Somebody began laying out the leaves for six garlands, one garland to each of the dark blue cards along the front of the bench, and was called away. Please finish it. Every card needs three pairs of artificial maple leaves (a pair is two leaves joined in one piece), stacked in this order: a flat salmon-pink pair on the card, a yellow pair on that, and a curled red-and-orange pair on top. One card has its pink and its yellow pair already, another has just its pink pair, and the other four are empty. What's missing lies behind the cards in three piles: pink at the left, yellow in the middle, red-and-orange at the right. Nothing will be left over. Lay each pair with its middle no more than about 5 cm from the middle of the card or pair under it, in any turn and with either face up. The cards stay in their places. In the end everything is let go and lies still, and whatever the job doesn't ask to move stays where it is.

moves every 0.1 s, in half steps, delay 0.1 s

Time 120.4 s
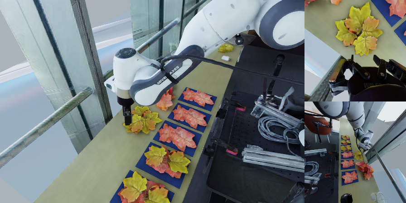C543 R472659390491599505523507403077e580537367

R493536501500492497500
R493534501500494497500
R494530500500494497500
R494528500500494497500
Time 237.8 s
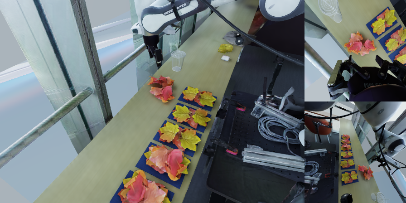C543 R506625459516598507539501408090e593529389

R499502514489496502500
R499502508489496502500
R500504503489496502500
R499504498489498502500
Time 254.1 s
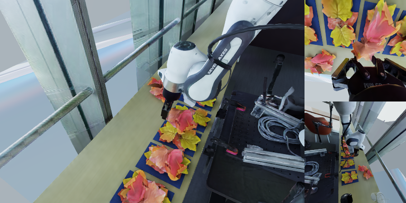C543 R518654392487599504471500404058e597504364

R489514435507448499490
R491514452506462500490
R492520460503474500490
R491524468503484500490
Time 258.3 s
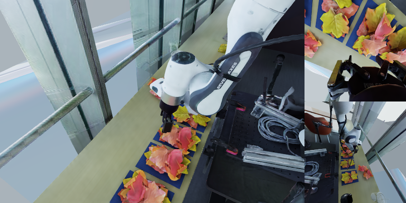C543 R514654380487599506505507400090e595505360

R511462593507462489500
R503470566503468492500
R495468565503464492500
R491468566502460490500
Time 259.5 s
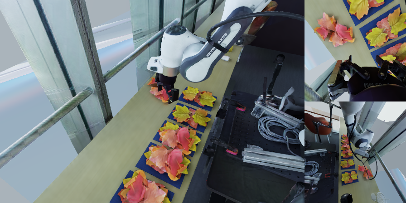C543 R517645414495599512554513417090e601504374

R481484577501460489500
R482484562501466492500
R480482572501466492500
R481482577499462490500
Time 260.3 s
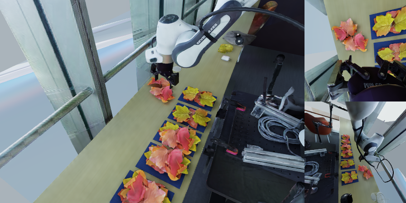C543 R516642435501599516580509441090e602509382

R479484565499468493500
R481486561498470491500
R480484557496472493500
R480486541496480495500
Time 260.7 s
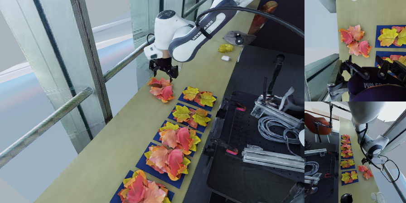C543 R515641445503598518589506454090e602511386

R482488537496486498500
R484488530496490498500
R484488527496492498500
R485486526496492498500
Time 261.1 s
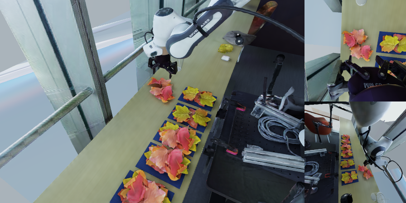C543 R515640450504598518592504461090e601514388

R485488523497494500500
R487488522496496501500
R487488522
R487488522
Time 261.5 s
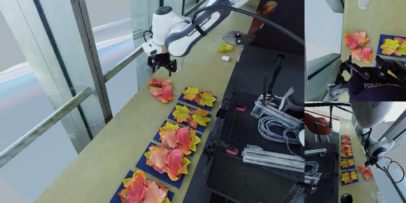C543 R514639454504598519593503463090e601515389

R487488516
R487488509
R487490503496498501500
R487490500496498501500
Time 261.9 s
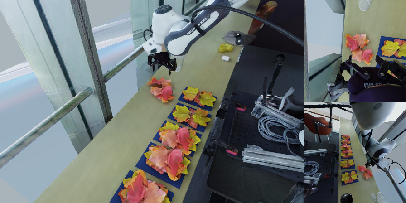C543 R514639456504598519593503463090e601516390

R489490499
R490488501
R491490502
R494494502
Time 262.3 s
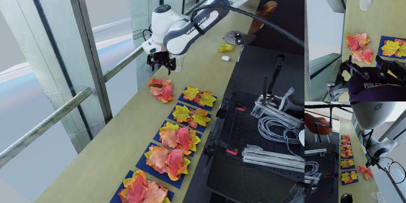C543 R513638456504598518593503464090e601517391

hold
hold
R500502497
hold
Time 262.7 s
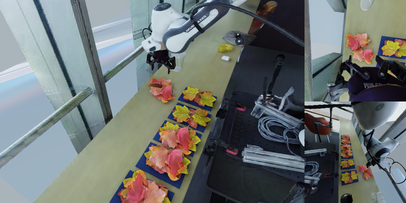C543 R513638456503598517593503464090e602517392

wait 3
R505506509
R510514518504500499500
R520534538515500495500
R530550559525498492500
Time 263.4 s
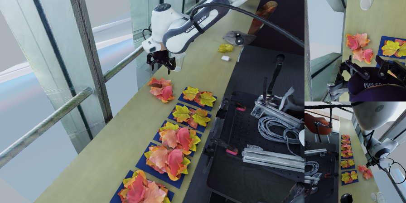C543 R514639457504598518593503464090e602518392

R525552560528500492500
R521560561532500494500
R515564564536500493500
R513564565539500493500
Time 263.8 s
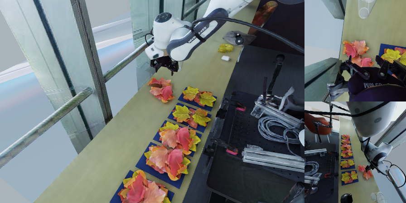C543 R519646465509595528594501466090e599522392

R511570565536500496500
R505568561531500497500
R498552549524500500500
R494544545517500501500
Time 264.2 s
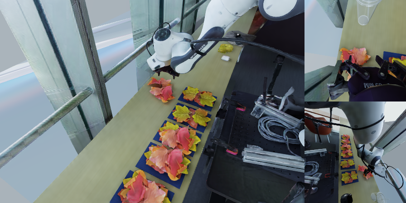C543 R523657472514590542594501466090e594529391

R491536539511500504500
R490526535510500505500
R490524532508500506500
R491524529507500505500
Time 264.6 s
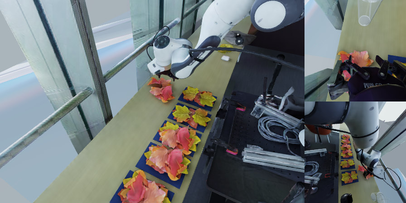C543 R524663476515588544594501466090e592536392

R491522526507500505500
R492520525505500506500
R494518524505500506500
R493516522505500506500
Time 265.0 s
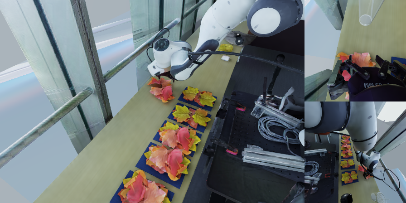C543 R524666478515588545594501466090e591539393

R493516522505500506500
R494516521505498506500
R492510518505498506500
R492506515504498505500
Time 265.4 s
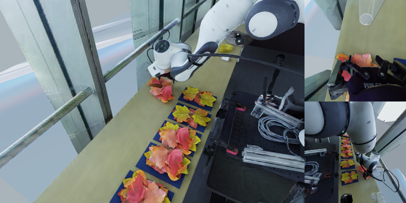C543 R524669480515588545594502466090e591542394

R490500513504498505500
R492498512504498505500
R493498511504498505500
R495498510504498505500
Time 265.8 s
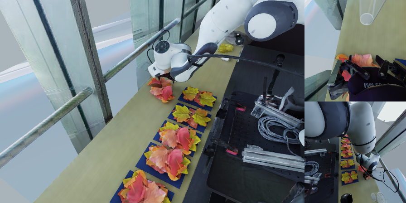C543 R524669480514588545594502466090e591542394

R495498510
R497500508
R498500507
hold
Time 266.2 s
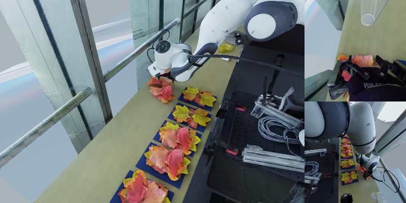C543 R523669481513588546594504467090e591543394

hold
hold
hold
hold
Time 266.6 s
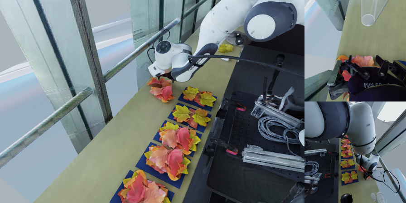C543 R523669482512588547594505467090e591543394

R500498497502502499460
R500498497502500499460
R500500497502500499460
R502500499500500500462
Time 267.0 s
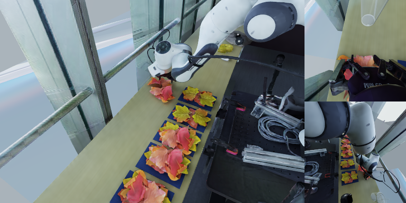C543 R523669481512587547594505467072e591543394

R503500500499500498471
R503500500499500498481
R504500499499500498482
R504500499499500498483
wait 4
R504496499
R504490499
R504476499
R504462499
R502440499
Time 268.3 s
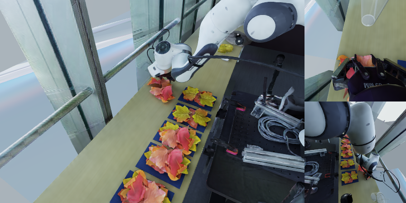C543 R523669482512587548594505467056e591542394

R503422497
R508402485
R518392472
R531398441
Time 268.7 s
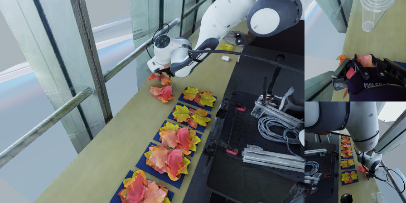C543 R522660484512586549594505467056e592537393

R545408414
R545436414
R538456425
R533470443
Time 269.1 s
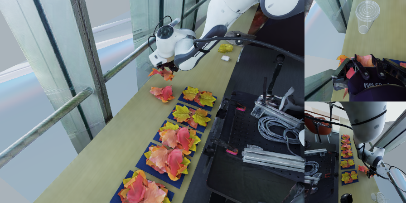C543 R525649477513587548594504468056e595525389

R526480457
R518484472
R510484481
R504484486
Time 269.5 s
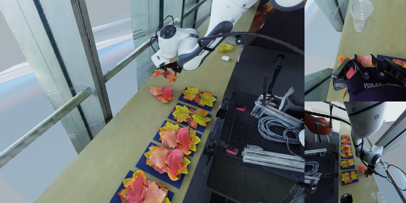C543 R529648472514587546594502467056e596520387

R501484489
R499484490502500506490
R499484490
R501488492
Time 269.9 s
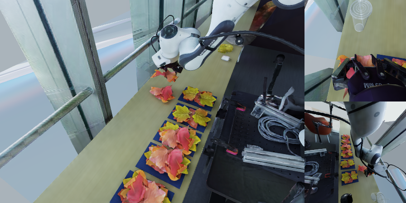C543 R529647471513587547594504467056e596519386

R502492496
hold
hold
R500504503
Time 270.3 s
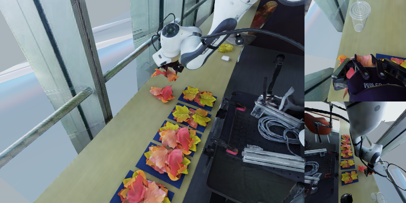C543 R529646470512587547594505467056e597517385

R497504503
R497504503
R497504503
R497504503
R497504503
R497504503
R497504503
R502504490
R509506479
R523508454498506501490
R538508431496512501490
R541502428496514501490
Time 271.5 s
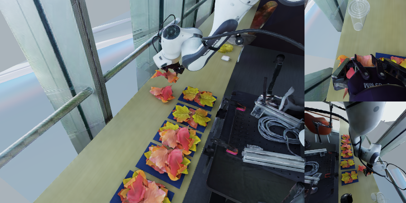C543 R530648467512587547594505466056e597516384

R547494420496516501490
R553488415496518501490
R559488410496520501490
R551486427497516500490
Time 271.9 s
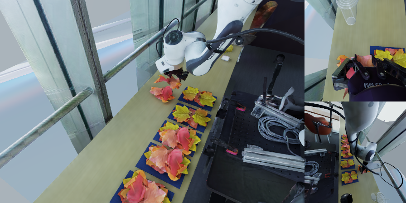C543 R535650457515589544591505458056e597513381

R554486425497516500490
R557486422498518501490
R560488414496520501490
R551486430497516500490
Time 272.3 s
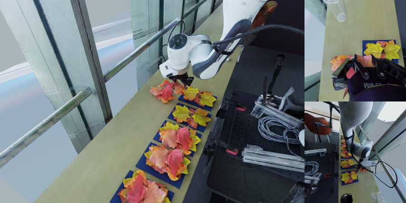C543 R541651446518589541587505451056e598509377

R551488427497516500490
R553488423497520500490
R559490415497522500490
R549488429497518500490
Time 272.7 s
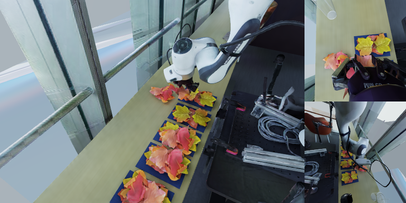C543 R547652436521590538583505444056e600505373

R551490427497518500490
R553492423497520500490
R552494426497520500490
R553498423497520500490
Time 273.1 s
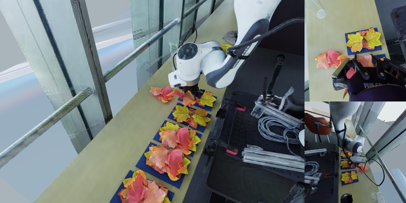C543 R553653425523590536578505437056e601502370

R550500423497520500490
R545504433497516500490
R540506439497512500490
R531506453497508500490
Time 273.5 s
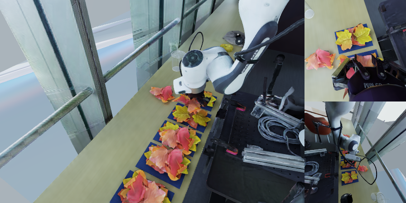C543 R559656415526590534573504432056e602501366

R526508462497506500490
R518508474
R513510484
R508512491
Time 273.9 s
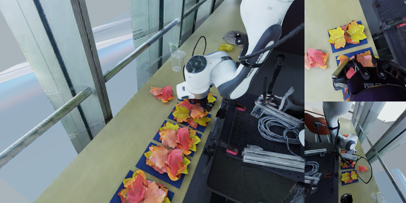C543 R562658410527591532571503430056e601501365

R505514496
R503516500
R501516502
R501514502
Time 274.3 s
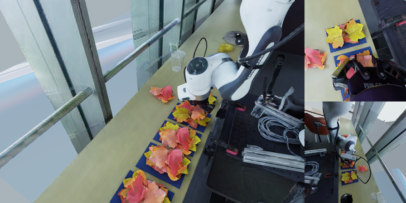C543 R563660408527591531571503429056e601501365

R500512503
R498510504503500500524
R497506505503500500524
R497504505503500500524
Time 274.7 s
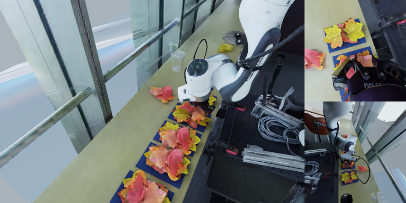C543 R563661408527591531570503429060e600502365

R497504505502500499515
R497502505502500499506
R497502505
R497502505
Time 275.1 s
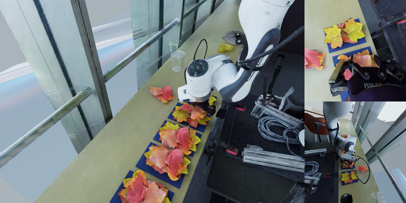C543 R564661408527591532570504429080e599502365

R495502504
R497502503
hold
hold
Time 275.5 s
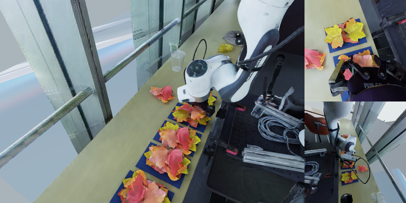C543 R563662409527591532570504429080e599503365

hold
R499486496
R495474491
R486442483
R479412479
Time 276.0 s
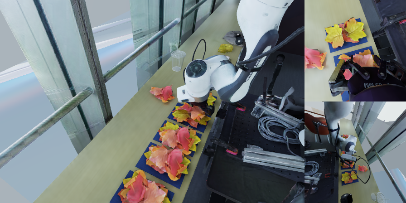C543 R562662409527591533571504429080e599502364

R461410494493500504511
R446418514487498506511
R439434536482496507509
R457458536484498506500
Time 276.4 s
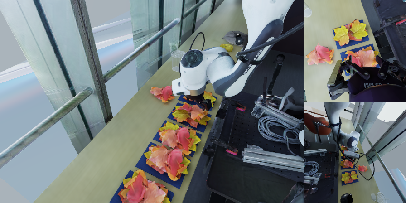C543 R555652409525592531570505429090e603498363

R456470541481496506500
R449474539480496507500
R436474542478496508500
R445480534481496506500
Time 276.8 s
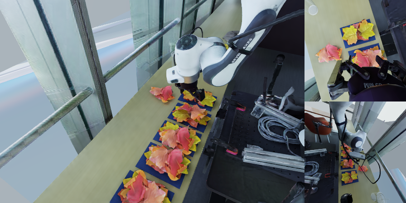C543 R547647417520595525571503430090e605498368

R442484537481496506500
R436488539480496507500
R427488544477494510500
R440490538481496508500
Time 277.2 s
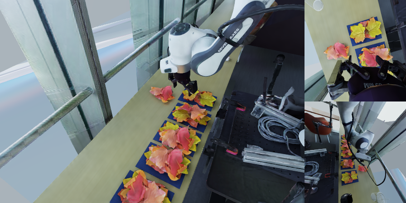C543 R538643423516597519572502430090e605499372

R437490541479496510500
R433488542479494510500
R423486545475494511500
R441490535481494508500
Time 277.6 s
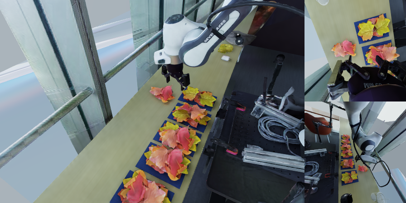C543 R530641430511599512572500431090e604503378

R441490535481496508500
R444492530481496508500
R443490528481496508500
R454492521484496509500
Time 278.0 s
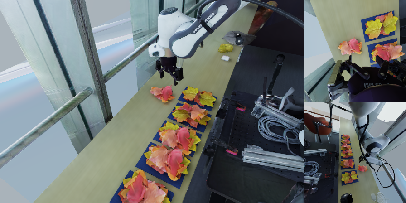C543 R522639436507600506573498432090e603507383

R459492520485496507500
R465494514487496506500
R466492513488496505500
R469492510488496505500
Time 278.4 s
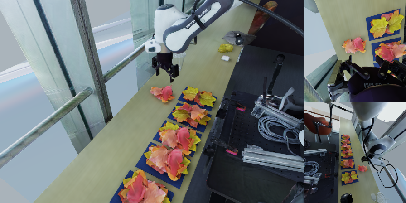C543 R517638440505600502574498432090e602511386

R472492508488496505500
R474494507490496503500
R477494507490498503500
R477494507491498505500
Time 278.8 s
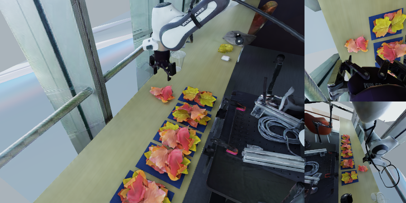C543 R514638442505600501574497433090e601513387

R480494504491498505500
R486494502493498504500
R490494498491496502500
R493494495491496502500
